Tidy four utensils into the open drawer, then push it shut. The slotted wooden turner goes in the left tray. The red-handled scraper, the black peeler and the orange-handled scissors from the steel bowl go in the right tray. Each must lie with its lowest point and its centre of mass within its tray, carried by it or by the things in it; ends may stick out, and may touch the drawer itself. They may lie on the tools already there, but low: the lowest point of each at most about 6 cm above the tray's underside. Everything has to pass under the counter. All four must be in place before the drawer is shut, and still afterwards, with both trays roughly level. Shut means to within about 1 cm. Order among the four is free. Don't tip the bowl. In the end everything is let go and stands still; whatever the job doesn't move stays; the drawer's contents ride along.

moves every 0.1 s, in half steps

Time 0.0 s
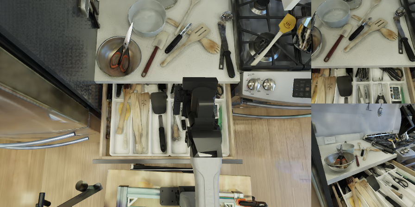C577 R533691296501569572600501499072

R501512518499506501460
R500526538500512503460
R501542562498520504473
R505558578496526504495
R502566584494530506510
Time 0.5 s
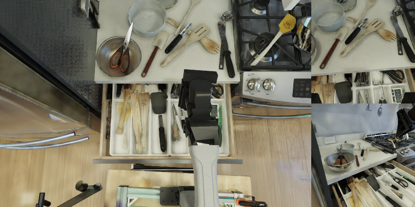C577 R534696303505570572600503491034

R502562584497530506500
R503552585500532506500
R503548588501532504500
R503552588501532504500
R503556585501532504500
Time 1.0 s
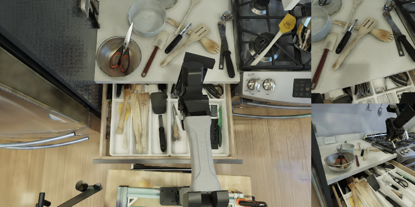C577 R534706319515571569596506474033

R503560582500532506500
R504562579500532506500
R502562581500532506500
R501564579500532506500
R499566578500532506500
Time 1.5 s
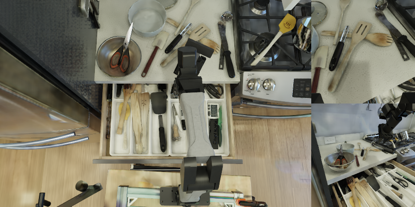C577 R535715335524571566590509457033

R499570575497532506500
R501572574497532506500
R501574571496532504500
R501580562493532504500
R501584554490530504500
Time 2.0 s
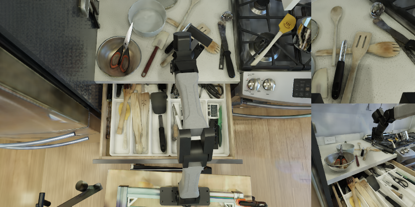C577 R536722354532569565580516443033

R499576525486522502500
R500578511483520502500
R500576506482520501500
R498574513483518502500
R497576506482516501500
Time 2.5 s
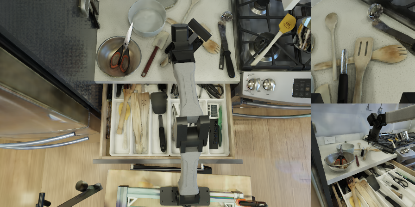C577 R536727364537568563573521435033

R497578494479514501500
R497574489479512501500
R498572486480510499500
R496570484480508499500
R498570486479508498500
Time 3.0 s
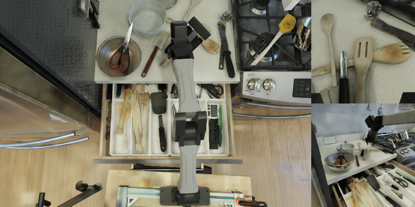C577 R536730367539569561569522431033

R496570487479508498500
R496570484479508498500
R496568476479506498500
R495566472479504498500
R495562472479502498500
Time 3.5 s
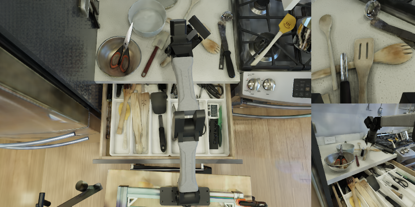C577 R536731369540569560567522429033

R496562473480502497500
R495562474480502497500
R495560474480502497500
R496556476482502498500
R496542482486500500500
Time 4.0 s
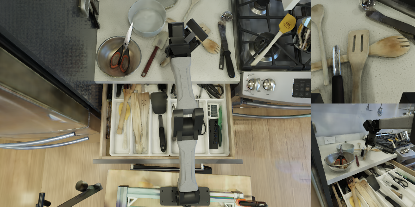C577 R536738366541573554567516427033

R499516490494500500500
R501494499
R501490504
R501490504
R501490504
R501490504
R501490504
R501490504
R500492503
R501492504
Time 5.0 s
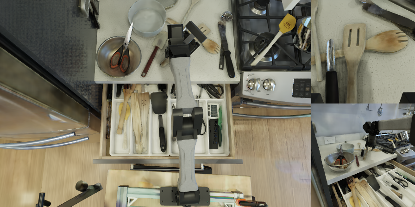C577 R536741365542575551567513427033

R501488504
R500482508
R501482507
R501482507
R501484504
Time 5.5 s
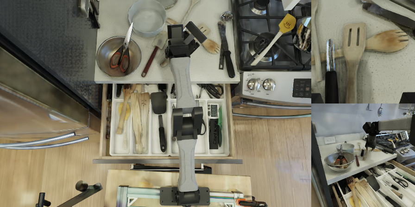C577 R536741365542575552566514427033

R500486503
R500486503
R501490501
R501496501
hold
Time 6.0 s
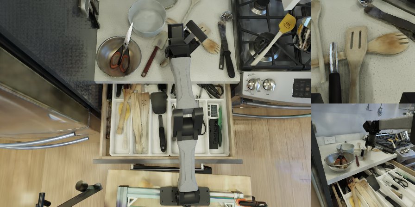C577 R536738366541574553566516427033

R499504499
R499504499
R495512513503500500500
R492522530510498502500
R489534538513498502500
R488546539511498500500
R486560529506498500500
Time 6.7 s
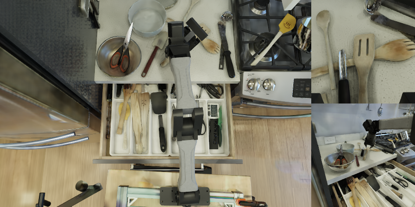C577 R535735371541569560566523429033

R487576515
R489590505492498500500
R489600497486498500500
R490602493483498500500
R489600491483498500500
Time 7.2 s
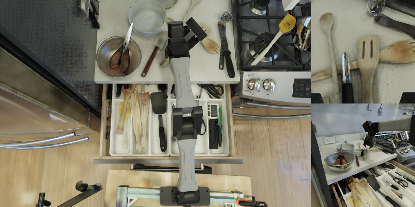C577 R535738373541567562566524429033

R489594491483498500500
R489586491486498500500
R489578491486498500500
R489570491489498500500
R490568493489498500500
R490568493489498500500
R489568491489498500500
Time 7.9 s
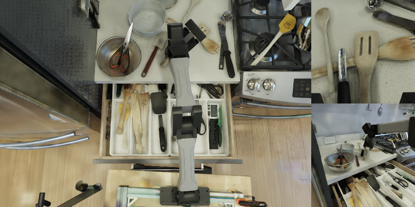C577 R535741373541568560566523429033

R489568491489498500500
R489564491489498500500
R492552491489498500500
R496528493494500500500
hold
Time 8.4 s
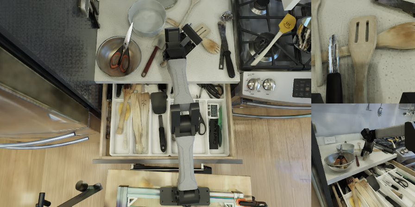C577 R534751372541571557567519428033

R500500500500500500500
hold
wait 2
R500500500500500500467
R500500500500500500467
R500500500500500500481
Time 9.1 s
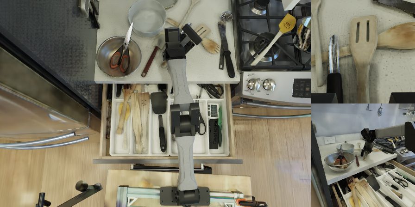C577 R534751372541571557567519428017

R501502499500500500483
R501502499500500500483
R501502499500500500483
hold
hold
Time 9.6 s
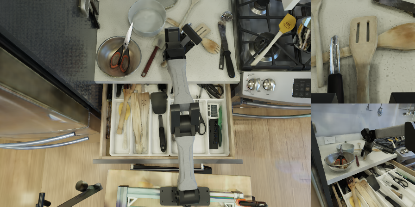C577 R534751372541571558567519428017

R500480497501500501490
R500460500504500502490
R499438501508500500490
R498416504513500502490
R496394498516498502490
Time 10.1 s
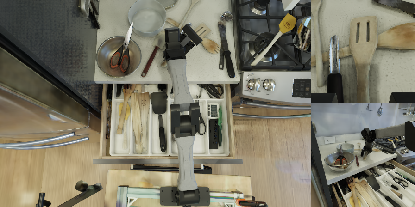C577 R534751372541571557567519428017

R490372495521496502490
R476364481523490501490
R464362474527484502490
R453370468528480501490
R447382467530476502490
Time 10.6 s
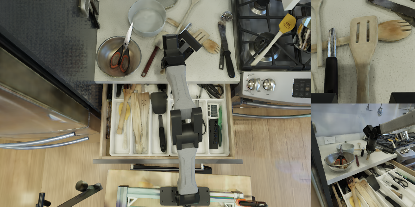C577 R530744359539571558571517431017

R446394466527474502490
R447402465525474504490
R449404463525474504490
R447404462525474504490
R447406462525472504490
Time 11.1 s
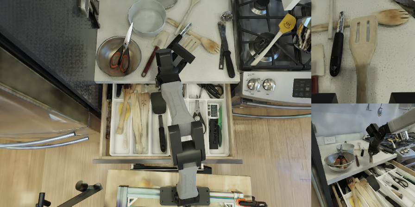C577 R522740344531571564579518441017

R446408460524472502490
R446414458524472502490
R446418455523474503490
R446424455523474503490
R447426453520474503490
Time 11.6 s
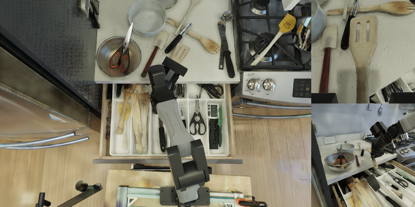C577 R513737329523569569587518454017

R446430452520474503490
R448434451520474503490
R446438449518474505490
R448444448518474505490
R448446448518474505490
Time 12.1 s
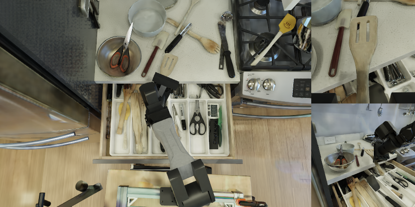C577 R505735314513568572593517467017

R446450446518474505490
R446452446518476505490
R446454446517476506490
R449456446517476506490
R449460446517478506490
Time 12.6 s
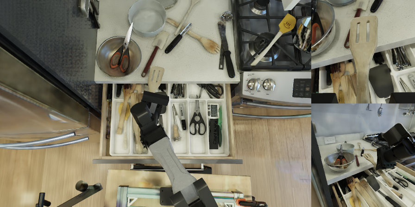C577 R496736298502567574597517482017

R450470448517478506490
R453480451517480506490
R461498459517486506490
R467510471517490506490
R473522489518494508490
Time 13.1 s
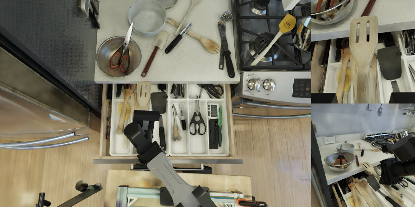C577 R489742284492568573599516496017

R476528506518498510490
R480540522518502510490
R481546529518504510490
R479544533519504512490
R476538539519504515490
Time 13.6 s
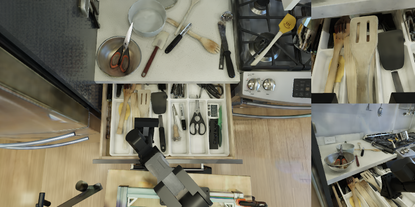C577 R490761280492569572599513498017

R472534543521504516490
R470532547521504516490
R471508544521504516490
R472504543521504516490
R473500542521504516490
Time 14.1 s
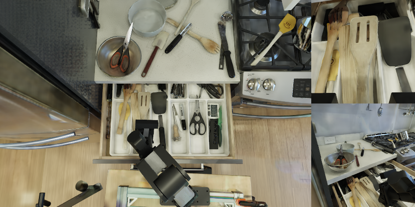C577 R489773281491567573599515498017

R476506539518504513490
R481502532517504512490
R479494533517504512490
R478490532517504512490
R481492529515504510490
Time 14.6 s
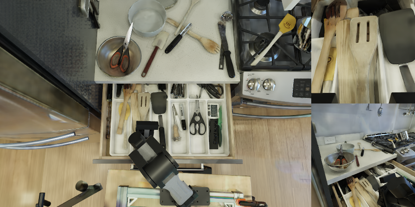C577 R489779281490566575599516499017

R481492526514504509490
R482492525513504507490
R482488525513504507490
R482492522511504509490
R482496522510502507490
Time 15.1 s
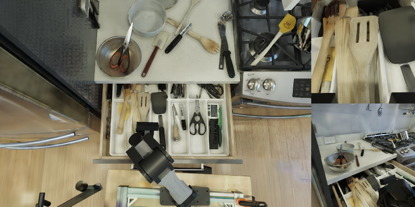C577 R488781282490564576598517499017

R484494521510502507490
R484492521508502506490
R485488519507502504490
R485488519507502504490
R484488518507502504490
R484488518507502504490
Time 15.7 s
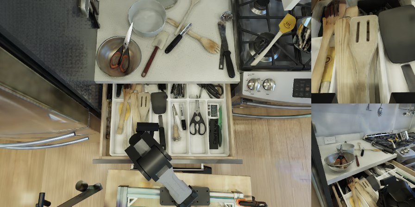C577 R488782282490563577598518499017

R485488519506502506490
R487488518506502506490
R490490515504502504490
R494492508
R497494506
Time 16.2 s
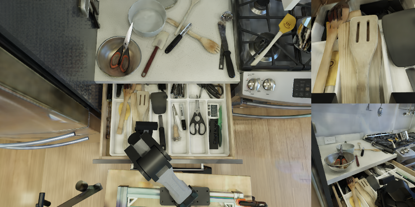C577 R486781283489562578598520498017

R500496503
R500496503
R500496503
R500496503
R500496503
R500496503
R500496503
R500496503
R500496503
R500496503
R499496501
R499496501
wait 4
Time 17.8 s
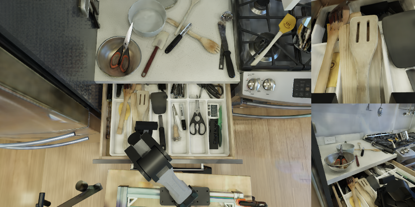C577 R486781284489561578598520498017

hold
hold
R501502499500500500514
R501502499500500500511
R500502500500500500510
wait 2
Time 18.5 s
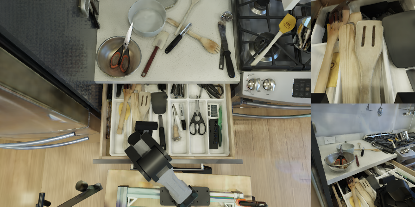C577 R486781284489561578598520498027

hold
hold
R501478499
R501454499
R506430506
R518428505494504494500
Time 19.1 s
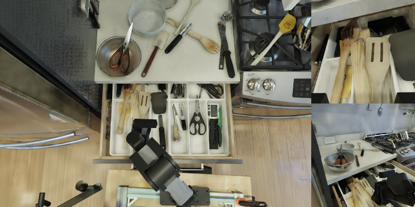C577 R483768288485554583596527500027

R539452507485508487500
R553472513479510481500
R555480523478512480500
R549478525479510481500
R545476527478508482500
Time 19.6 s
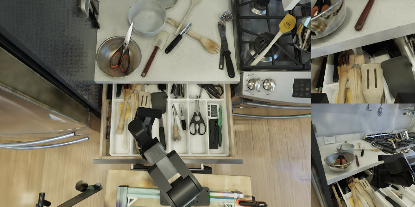C577 R489754298495554584596526489027

R543474528479508484500
R543474531479508484500
R542474529479506487500
R542476532479506487500
R542476535481508488500
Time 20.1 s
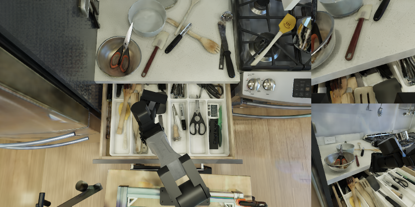C577 R496743311506556583595522479027

R537480539481508488500
R537484542479508490500
R541498544479510490500
R544516544475512488500
R546536542471512486500
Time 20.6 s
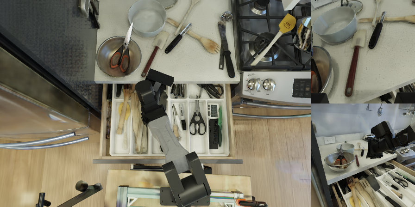C577 R502731327514554583592523470027

R547542544471514486500
R548542548472516488500
R552542549475518488500
R551546551476518489500
R551550551476520489500
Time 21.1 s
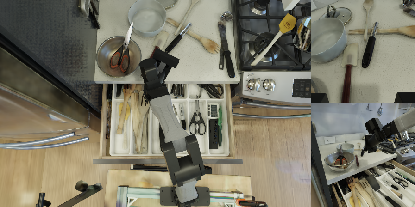C577 R509730343524556579589519459027

R551554551475520491500
R551554551476522492500
R552554549475522494500
R551556545475522494500
R539556521476516495500
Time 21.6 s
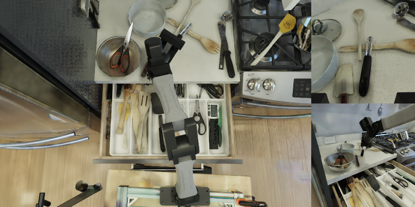C577 R516729361534557575584518448027

R535560511476516495500
R531562506473514495500
R528560515476514495500
R530560505476512495500
R530562494476512495500
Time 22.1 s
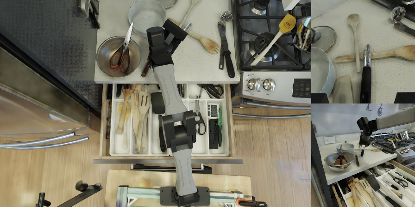C577 R520729369540558571580516442027

R527562491476510495500
R523560492477508497500
R521560491477508497500
R520560489477508497500
R520562489477508497500
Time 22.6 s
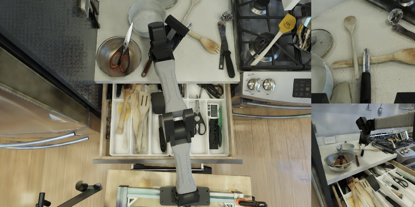C577 R522729372542558569578515439027

R522562488477508497500
R519564482477506497500
R518564475477504497500
R515564472479504498500
R512560475480504497500
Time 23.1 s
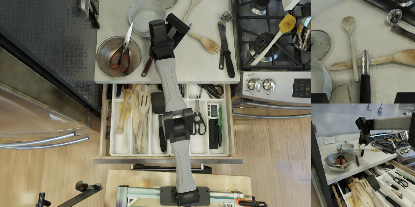C577 R523730373544559568577515438027

R512560475480502497500
R512560475480502497500
R510558479482502498500
R509552480484502498500
R506538486489502500500
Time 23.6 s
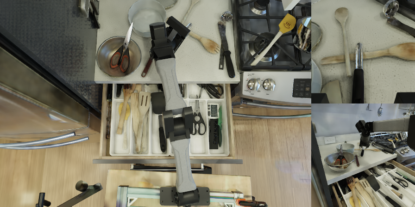C577 R524735371545563564576510436027

R502514493
R497494503
R497488506
R497488506
R497488506
R497488506
R497488506
R497488506
R497488506
R497488506
R497488506
R497490506
R497490506
R498490504
R497490506
R497490506
R494502522510502502513
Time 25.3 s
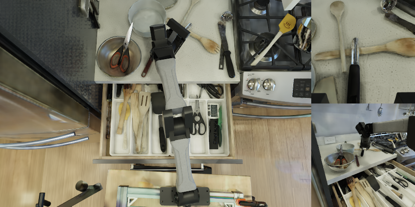C577 R525739370546565561576507435030

R489512538518504502513
R491516537516504502507
R494542531511504500500
R494560522
R494566517501504499500
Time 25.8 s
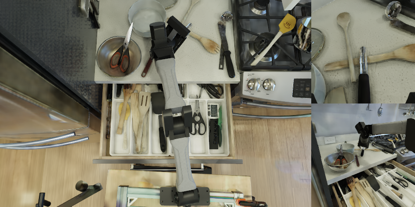C577 R524738376546559566574516435040

R494556508
R494548503
R494542503497500497500
R494548500494500497500
R494552494492500497500
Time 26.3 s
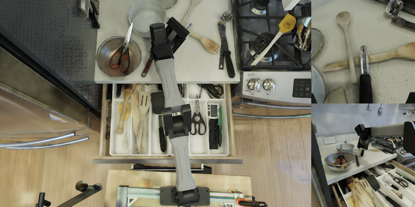C577 R524741377546558567574517435040

R496556493490500495500
R495554491490500495500
R496552493492500497500
R496546493492500497500
R494542494493500496500
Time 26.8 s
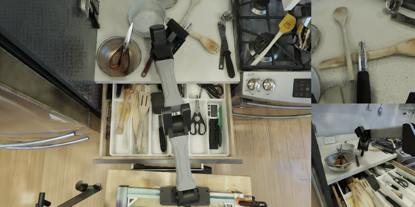C577 R524744377546559566574515434040

R494538494494500497500
R494536494494500497500
R494536494494500497500
R494536494494500497500
R494534494494500497500
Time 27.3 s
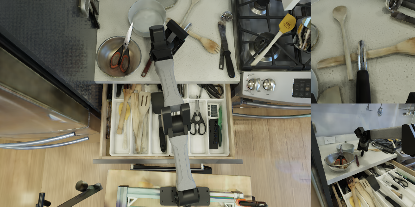C577 R524746377547559565574514434040

R494528494494498497500
R496514496
hold
hold
R504498499
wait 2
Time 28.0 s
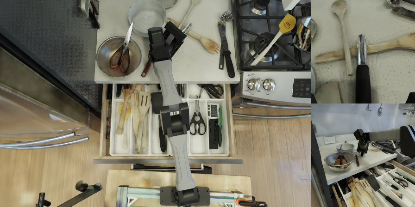C577 R523749376547560565574513434040

hold
hold
R503496500
R503494500
R501494501
R501492501
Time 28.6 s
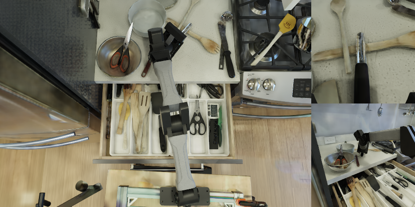C577 R523750376547561564574512434040

R501492501
R501492501
R501492501
R499492501
R499492501
R499492501501500501460
R500492503501500501460
R500492503501500501474
R499492501501500501478
